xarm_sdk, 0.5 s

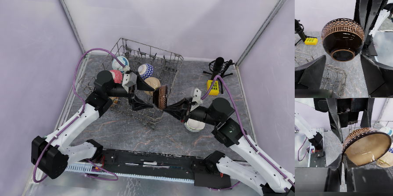R 149 -28 344, 23 97 -1, 97 -23 -1, 5. L 202 35 338, 1 -100 2, -100 -1 3, 79. Camera -161 27 940, 51 4 -86, 9 -100 1
right.set_servo_cartesian([149.0, -27.6, 343.8, -141.1, -89.0, 38.0])
right.set_gripper_position(45)
left.set_servo_cartesian([201.8, 35.5, 338.4, 54.6, -88.2, 36.2])
left.set_gripper_position(782)

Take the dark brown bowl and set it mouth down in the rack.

right.set_servo_cartesian([148.9, -27.7, 343.9, -140.6, -89.1, 37.5])
right.set_gripper_position(0)
left.set_servo_cartesian([202.5, 35.3, 344.4, 25.5, -88.3, 65.3])
left.set_gripper_position(790)
